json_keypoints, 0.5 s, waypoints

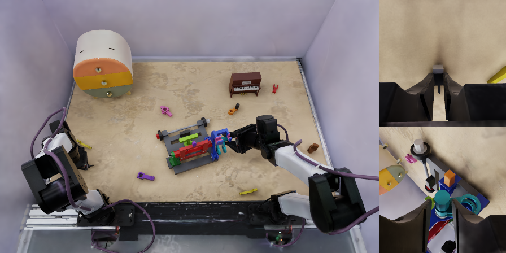R 275 -143 86, 55 48 -68, -67 -24 -70, 30. L 190 426 16, -3 27 -96, 98 18 2, 13. Camera -162 13 966, 49 -1 -87, -1 -100 0
{"right": {"points": [209.1, -200.9, 167.8, 291.6, -137.2, 103.3, 258.4, -149.0, 68.3]}, "left": {"points": [193.0, 394.0, 131.8, 206.2, 429.4, 16.7, 173.6, 423.3, 15.9]}}

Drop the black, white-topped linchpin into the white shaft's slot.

{"right": {"points": [209.0, -200.9, 167.7, 291.3, -137.3, 103.0, 258.7, -148.9, 68.6]}, "left": {"points": [199.5, 345.3, 176.9, 217.8, 373.3, 61.2, 198.2, 377.3, 60.8]}}
